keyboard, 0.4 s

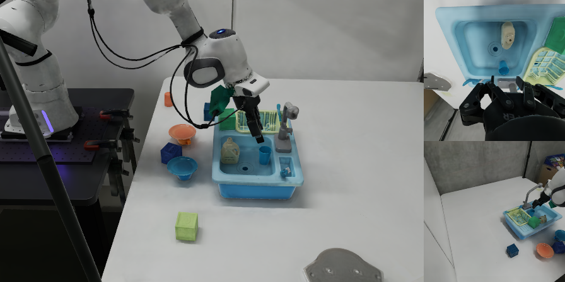R 148 695 978, 35 93 -3, 6 1 100, 64. Camera 846, 0 59 81, 100 0 0

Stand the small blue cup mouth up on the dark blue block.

> d4 f11 w2
